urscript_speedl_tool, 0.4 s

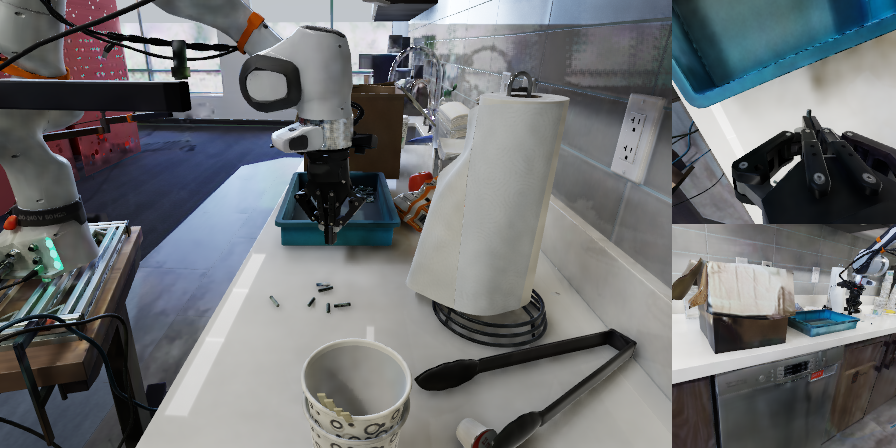R -10 320 691, 2 100 2, 92 -2 -39, 5. Camera 380, 0 39 92, 100 0 0

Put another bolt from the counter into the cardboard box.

speedl(in_tool([0.196, -0.068, -0.128, -0.07, 0.11, -0.07]), a=5)
rq_move(254)
